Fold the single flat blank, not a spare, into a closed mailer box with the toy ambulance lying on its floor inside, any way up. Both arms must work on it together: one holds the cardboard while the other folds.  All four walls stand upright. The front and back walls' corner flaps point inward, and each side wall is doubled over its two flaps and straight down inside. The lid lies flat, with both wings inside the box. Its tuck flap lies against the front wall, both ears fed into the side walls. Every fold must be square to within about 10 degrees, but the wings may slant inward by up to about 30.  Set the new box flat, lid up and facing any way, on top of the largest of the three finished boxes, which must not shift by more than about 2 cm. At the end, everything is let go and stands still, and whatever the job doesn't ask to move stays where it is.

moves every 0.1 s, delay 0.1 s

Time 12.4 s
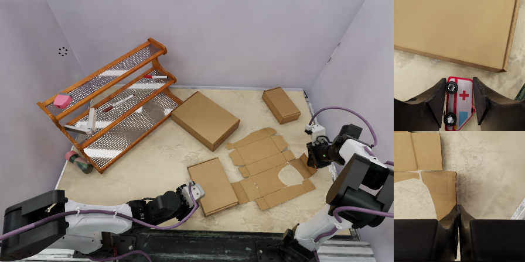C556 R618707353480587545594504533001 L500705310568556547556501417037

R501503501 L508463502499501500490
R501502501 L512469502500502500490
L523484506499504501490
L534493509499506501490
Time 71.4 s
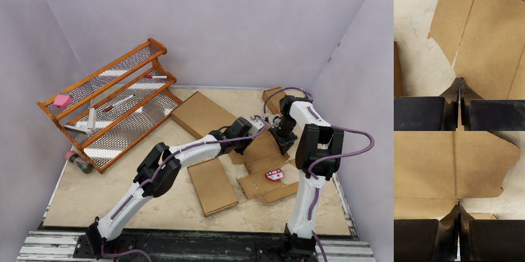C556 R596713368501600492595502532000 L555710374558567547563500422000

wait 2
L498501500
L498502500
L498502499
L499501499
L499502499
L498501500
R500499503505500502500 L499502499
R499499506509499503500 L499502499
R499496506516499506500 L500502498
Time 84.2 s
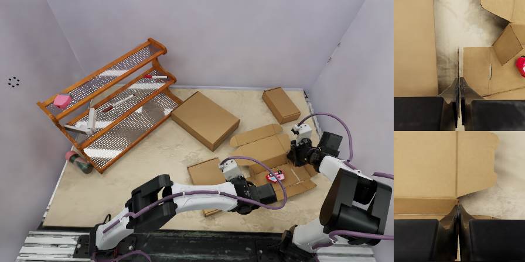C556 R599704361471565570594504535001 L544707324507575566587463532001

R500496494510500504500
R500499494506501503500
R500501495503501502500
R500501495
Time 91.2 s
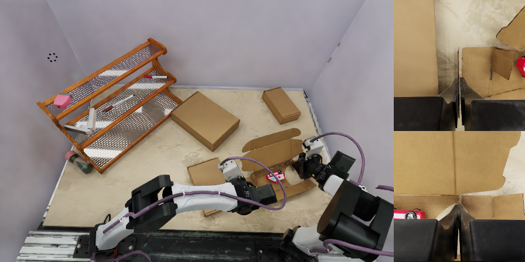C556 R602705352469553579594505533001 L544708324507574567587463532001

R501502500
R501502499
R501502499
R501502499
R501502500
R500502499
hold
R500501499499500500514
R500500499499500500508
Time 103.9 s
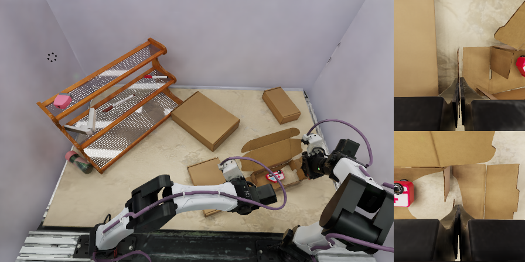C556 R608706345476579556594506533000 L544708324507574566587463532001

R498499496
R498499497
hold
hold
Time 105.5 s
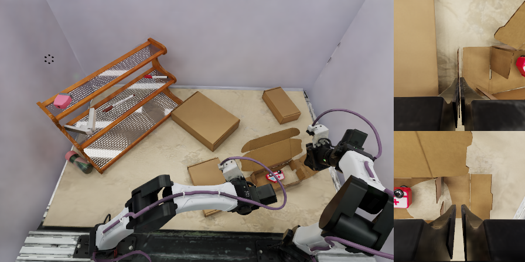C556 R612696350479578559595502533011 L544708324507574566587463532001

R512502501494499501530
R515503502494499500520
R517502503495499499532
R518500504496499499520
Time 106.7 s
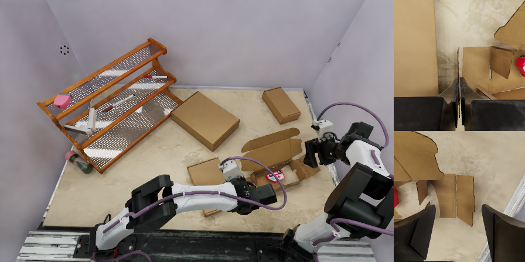C556 R618697354478581554594504533067 L544708324507574566587463532001

R506532499
R506531499
R506523499
R505516499500499499500
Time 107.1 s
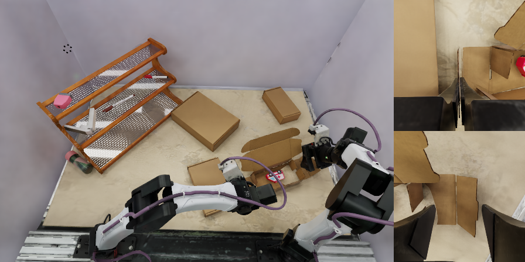C556 R618704353478582553594505533067 L544708324507574566587463532001

R505510499499499499493
R505507499499499500493
R504506498499499500481
R503506498498499500485
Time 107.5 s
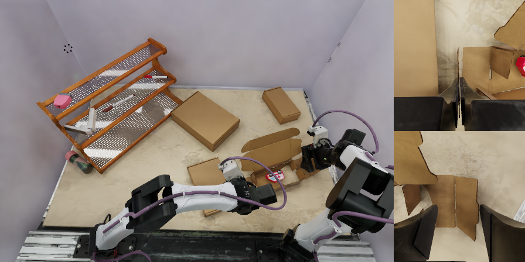C556 R618706353478582554594504533061 L544708324507574566587463532001

R502505497498499500475
R502504497498499500484
R502503497499499500476
R501503497499499501485
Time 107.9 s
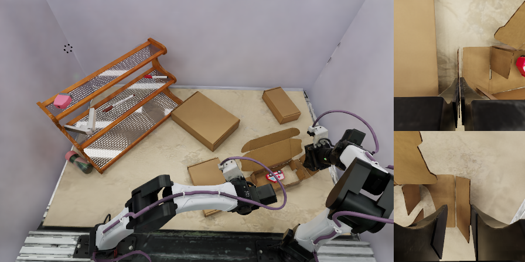C556 R618706353479582553595504532031 L544708324507574566587463532001

R501502497499499501482
R501502497499499501491
R501502497499499501489
R501502497499499501494
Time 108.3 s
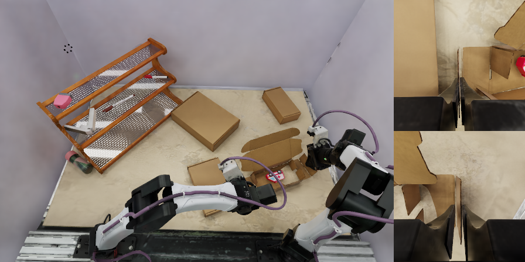C556 R618706353479582553595504532011 L544708324507574566587463532001

R500502497499499501490
R500502497
R499502496
R498501495498499502500
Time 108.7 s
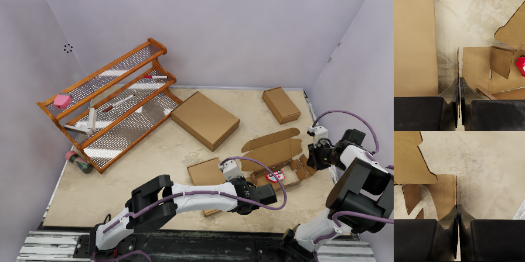C556 R618706353478582553594504533001 L544708324507574566587463532001

R495496494497499504500
R492490493496499506499
R490483493496499506499
R488477493496499506499
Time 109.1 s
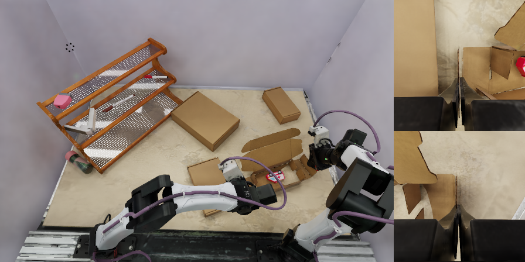C556 R618706353478582553595505532001 L544708324507575566587463532001

R483475492497500505499
R480473491498500504499
R475474489499500503499
R472476489499500503499
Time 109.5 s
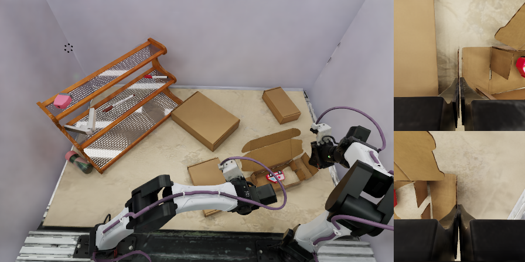C556 R617700352477582552595506532001 L544708324507574566587463532001

R472483489498500503499
R475490490497500503499
R478496491498500503499
R480498492498500503499
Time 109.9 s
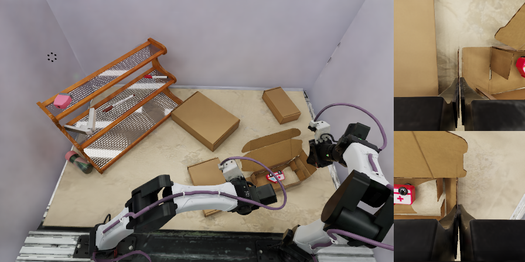C556 R612694350476582553594506532001 L544708324507574566587463532001

R482500492498500503499
R482501492497500503499
R482502492497500503499
R483502493497500503499
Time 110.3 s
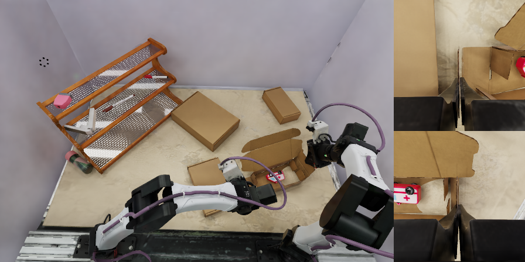C556 R609693349476582553594506533001 L544708324507574566587463532001

R485503493497500503499
R487504494497500503499
R489504495497500503499
R489504495497500503499
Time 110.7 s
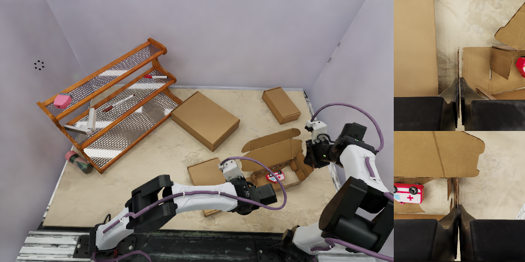C556 R608693349476582553594506533001 L544708324507575566587463532001

R489504495497500503499
R490504495497500503499
R491504496497500503499
R494505497498500502499
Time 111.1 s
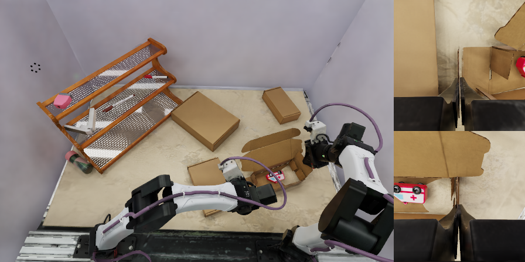C556 R607693348476582552594507533001 L544708324507575566587463532001

R497504498
R500502499
R499501498
R499501498
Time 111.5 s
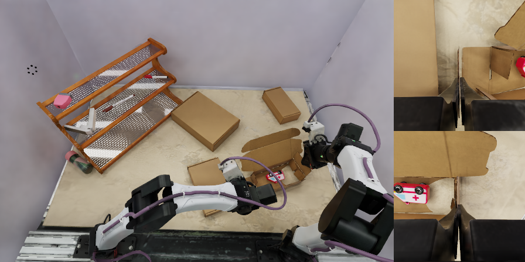C556 R606693348475582552594508533001 L544708324507575566587463532001

R499501499
R499501499499500501514
R499501500500500501508
R500501500500500501506
R503497504
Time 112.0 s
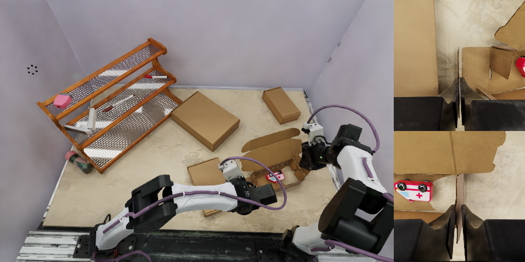C556 R604695346473583549594511532010 L544708324507575566587463532001

R504495506503500498500
R504496506503500498500
R504496506503500498500
R503496505503500499516
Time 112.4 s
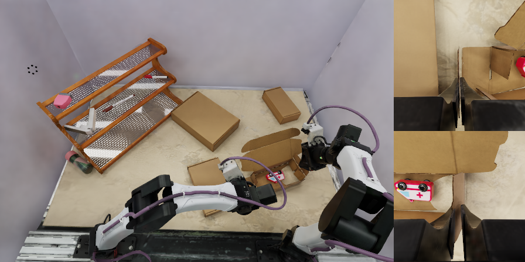C556 R604695346473583549594511532009 L544708324507574566587463532001

R503496505502500499516
R503495503502500499514
R503494502501500499500
R501485500500499499513
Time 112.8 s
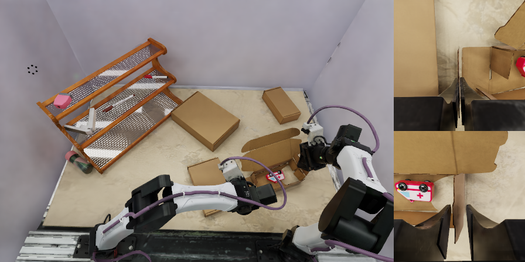C556 R604695347473583550594511532024 L544708324507574566587463532001

R500476499500499500513
R509470503500499503515
R518470507499499505508
R526486510498499507505
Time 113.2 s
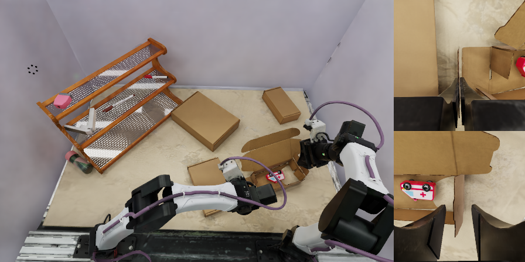C556 R604691347472582550594512533038 L544708324507574566587463532001

R529505510496499507500
R514518501496499506500
R500519496498499503500
R487509493
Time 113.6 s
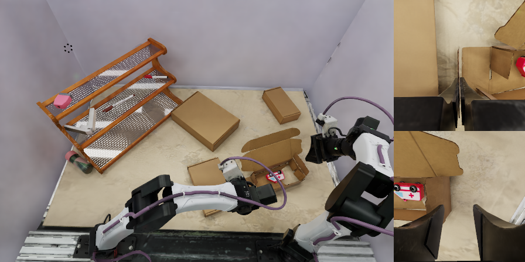C556 R613690351468581549593519530043 L544708324507574566587463532001

R481505491
R480501492503499498500
R480499495504499497500
R484504496504500497500
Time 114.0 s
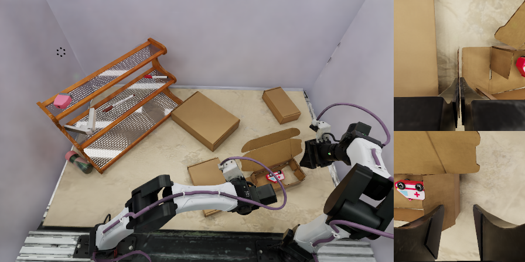C556 R608695348465581547592522531043 L544708324507574566587463532001

R487511496503500498500
R492516498502501498500
R496518500502501497500
R500517504503500497500
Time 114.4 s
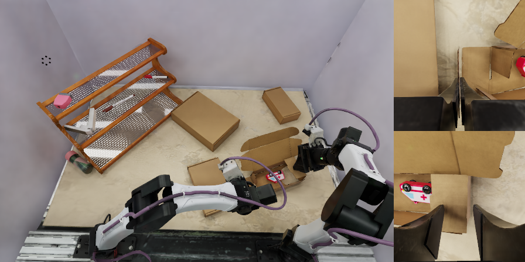C556 R603699346464581547592522532043 L544708324507574566587463532001

R503515505503500496500
R505513506503501496500
R504514504502501496496
R504515502500501496500
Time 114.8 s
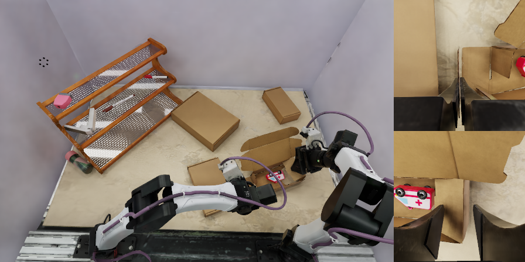C556 R603703347466580549593520532043 L544708324507574566587463532001

R504515502500500496500
R504513502500501495500
R504513500499501495500
R503512498499501494500
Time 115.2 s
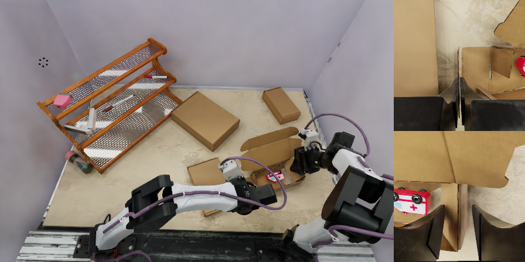C556 R603706348466579550593518533040 L544708324507574566587463532001

R504510497499501495500
R504508497498501495500
R504506497498501496489
R505504498499501496489
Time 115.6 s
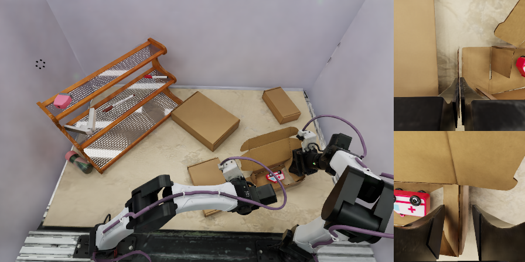C556 R602707348467580550593517533038 L544708324507574566587463532001

R504504498499501496492
R504504498498501496500
R504504498498501497500
R503502498
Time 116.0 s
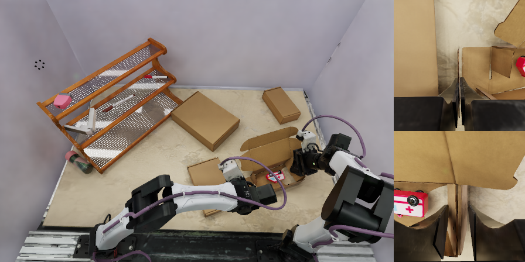C556 R603708348469581550593516533029 L544708324507574566587463532001

R502501499500501499489
R501501499500500500489
R500500499500500500492
hold
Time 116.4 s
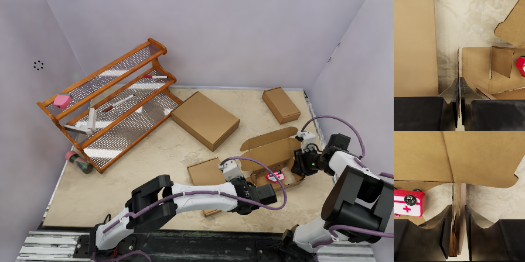C556 R603709347470582549593515532019 L544708324507574566587463532001

hold
hold
R500499500500500500489
R500499500500500500489
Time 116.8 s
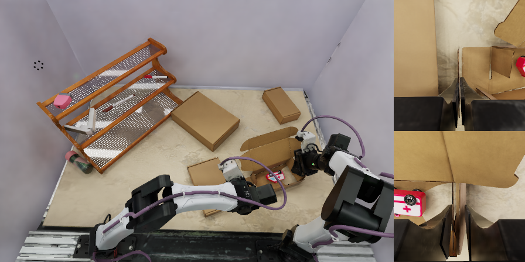C556 R603709347470582549593515532018 L544708324507574566587463532001

R500499500500500500493
R497499499
R497499499
R497499499
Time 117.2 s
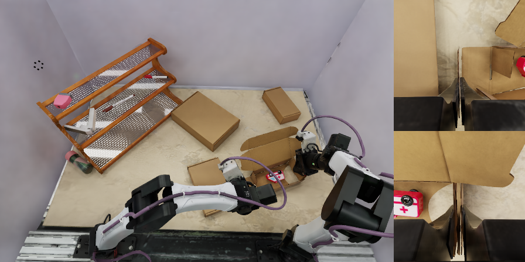C556 R604709348472582550594513532009 L544708324507574566587463532001

R497499499
R497499499
R497499499
R497499499
R497499499
R498499499
R498499500
R498499500
R498499500
R498499500
R498499500
R498499500
R498499500
R498499500
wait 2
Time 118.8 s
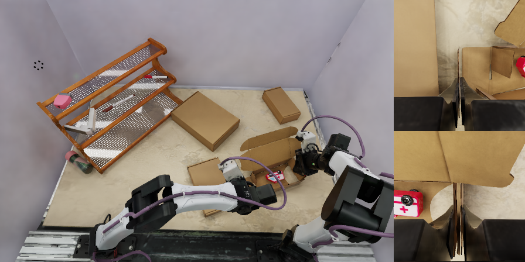C556 R604709348471582549594514532009 L544708324507575566587463532001

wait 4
L500499500
L500498500
R499498500500500501490 L499496500
R499496499500500501490 L499494500500500501500
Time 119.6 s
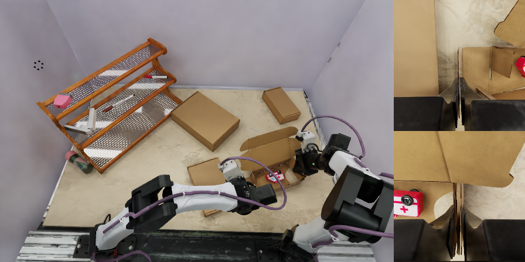C556 R604709348471582549594514532009 L544708324507574566587463532001

R498491498499500501492 L499488500
R501487498500500499493 L499483500
R503481499500500498493 L499476500
R507475501501500495493 L500468501
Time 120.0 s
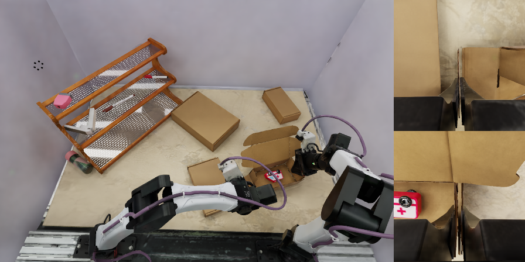C556 R601707346465581547592521532007 L543707323505575566588465533001

R510471503502501494493 L502460501
R512468505502501493493 L501456501
R512471506503501492493 L501457501
R513476507504500492493 L500460502
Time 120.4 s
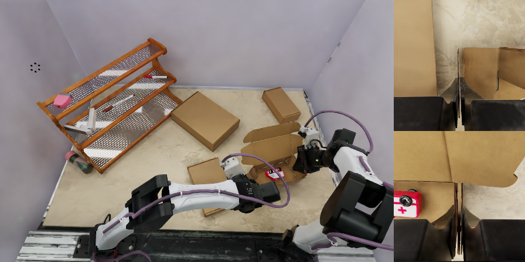C556 R600699346464581546592522532007 L544702323505575566588465532001

R513484508504501492493 L499468502
R514490508504501492493 L500474502502500497500
R514494508504501492493 L501478501502500497500
R514495508504501492493 L501479501502500496500
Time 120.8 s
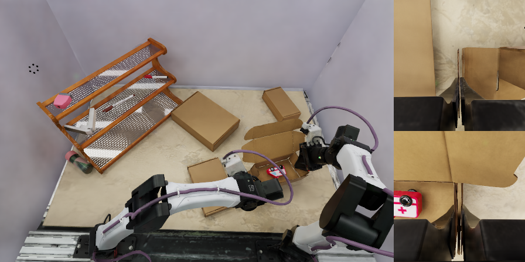C556 R600696346464581547592522532007 L544698323505575566588466533001

R514495508504501492493 L501479502502500496500
R514495508504501492493 L501479502502500496500
R514495508504501492493 L501480502502500497500
R513496508504501493493 L502482501502500496500
R511498507503500494493 L503486502501500497500
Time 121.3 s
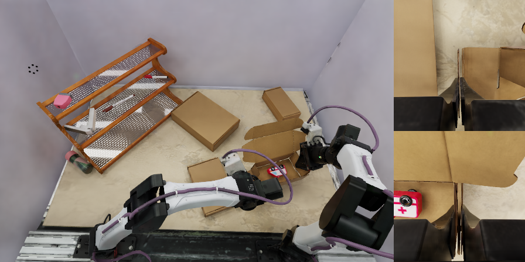C556 R601695346466581547593520532007 L543696323504575566588467532001

R508500506502500496493 L505491503501500497500
R505501504501500497493 L505496502
R503501503 L505498501
R502501502 L504499501
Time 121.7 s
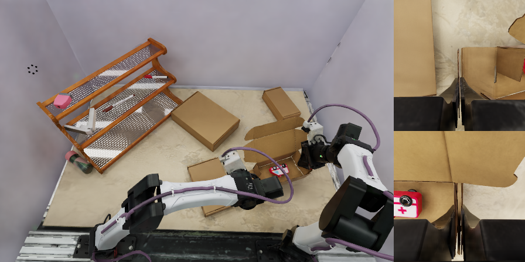C556 R603694347470582549593515533007 L543693323506575566588465532001

R501501502 L503500501
L503500501
L503501500
L502501500
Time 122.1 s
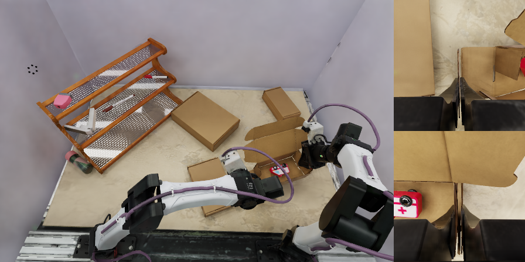C556 R603694348471582549594514533007 L544692324506575566588464532001

R499501500 L502502500
R498502499 L501502500
R498502499 L501503499
R498502499 L501503499
R498502499 L501503499
R498502499 L501503500
R496502499500501500493 L498502500
R493502499500502499493 L496502499500501499500
R484502497501503497493 L487502498
R474502494502504495493 L478501496
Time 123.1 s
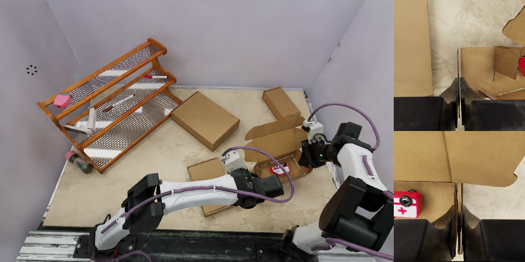C556 R603694349472582550594512533007 L544693324507574567587463532001

R464501489501505495493 L466496494500502499500
R460499487501507496493 L461491494500503498500
R472500489500507498493 L473491496500502496500
R472503490500507499493 L473492496500503497500
